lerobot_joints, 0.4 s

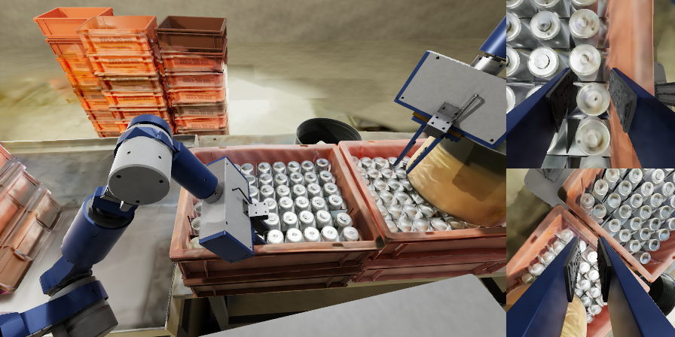R joints 21 34 7 -91 118 106 -81, 379 -356 411, -6 27 -96, 82 56 11, 16. L joints -126 -117 149 -103 -36 111 9, 351 -80 275, -6 -48 -88, -99 13 -1, 36. Torso joints 548. Base. Head -11 46. Camera 118 -11 721, 69 -14 -71, -20 -98 1
{"right_j1.pos": 20.9, "right_j2.pos": 34.2, "right_j3.pos": 6.9, "right_j4.pos": -91.4, "right_j5.pos": 118.0, "right_j6.pos": 105.6, "right_j7.pos": -80.9, "right_grip.pos": 19, "left_j1.pos": -126.3, "left_j2.pos": -117.3, "left_j3.pos": 149.4, "left_j4.pos": -102.7, "left_j5.pos": -35.7, "left_j6.pos": 111.4, "left_j7.pos": 8.8, "left_grip.pos": 42, "t1.pos": 548.4, "forward.pos": 0.0, "left.pos": 0.0, "turn_left.pos": 0.0, "pan.pos": -11.5, "tilt.pos": 45.7}

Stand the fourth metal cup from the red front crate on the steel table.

{"right_j1.pos": 20.9, "right_j2.pos": 34.2, "right_j3.pos": 6.9, "right_j4.pos": -91.4, "right_j5.pos": 118.0, "right_j6.pos": 105.6, "right_j7.pos": -80.9, "right_grip.pos": 17, "left_j1.pos": -125.2, "left_j2.pos": -117.4, "left_j3.pos": 148.5, "left_j4.pos": -104.0, "left_j5.pos": -34.9, "left_j6.pos": 112.5, "left_j7.pos": 9.6, "left_grip.pos": 41, "t1.pos": 548.4, "forward.pos": 0.0, "left.pos": 0.0, "turn_left.pos": 0.0, "pan.pos": -11.5, "tilt.pos": 45.7}
